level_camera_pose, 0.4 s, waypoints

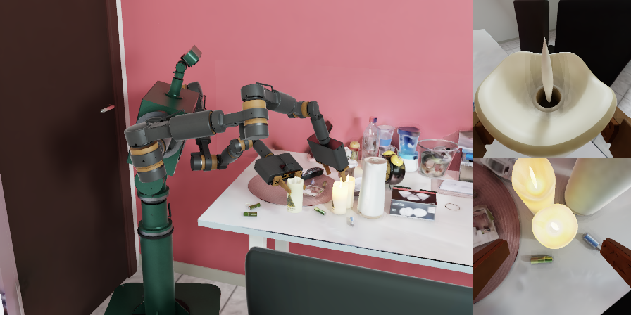R 347 663 1642, 36 91 21, 52 0 -85, 71. L 194 668 1538, 48 34 -81, -86 1 -51, 52. Base. Camera 812, 0 34 94, 100 0 0
R587666660536591521552500415071 L549667634548534419414501449052 B500500500

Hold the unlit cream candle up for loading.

R587666660536591521552500415072 L546666636545531416416483449011
